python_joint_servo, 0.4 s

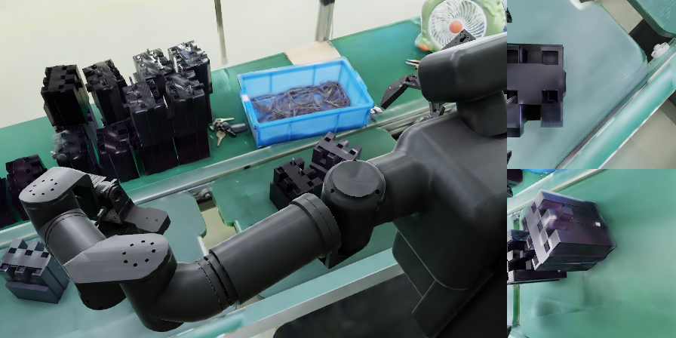R joints -9 -44 10 -146 -172 -63 -87, 310 -112 211, 3 69 -72, -100 3 0, 108. L joints 87 80 76 -79 -4 -65 -79, 209 559 130, -13 -12 -98, -71 70 1, 108. Camera -298 512 1031, 58 -24 -78, -39 -92 0
right.servo_j([-0.162, -0.772, 0.173, -2.546, -2.996, -1.108, -1.514])
right.gripper.move(0.108)
left.servo_j([1.515, 1.389, 1.318, -1.381, -0.072, -1.134, -1.384])
left.gripper.move(0.108)

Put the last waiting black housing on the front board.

left.servo_j([1.511, 1.385, 1.330, -1.385, -0.078, -1.125, -1.394])
